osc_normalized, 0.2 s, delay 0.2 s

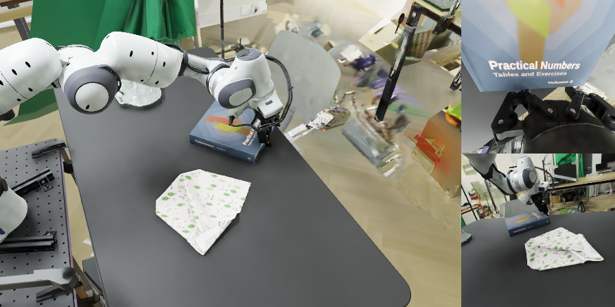R 849 50 19, 27 -6 -96, 67 72 15, 88. Camera 384 -771 909, 24 65 -72, 94 -35 0

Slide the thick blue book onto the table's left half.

[-0.077, 0.146, -0.002, -0.010, 0.051, 0.123, -0.99]
